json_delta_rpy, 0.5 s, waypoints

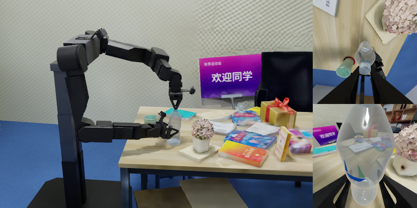R 474 6 87, 80 57 -18, 58 -82 0, 61. L 482 10 219, 1 1 -100, 15 -99 -1, 26. Camera 562 -1765 882, -10 93 -34, 99 10 0

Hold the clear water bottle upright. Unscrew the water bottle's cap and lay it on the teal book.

{"right": {"position": {"x": 1.0, "y": -1.6, "z": -0.4}, "rotation": {"roll": -0.3, "pitch": 0.1, "yaw": -0.5}, "grip": 0.49}, "left": {"position": {"x": -1.7, "y": -3.6, "z": 33.3}, "rotation": {"roll": -0.4, "pitch": 0.6, "yaw": 1.5}, "grip": 0.14}}
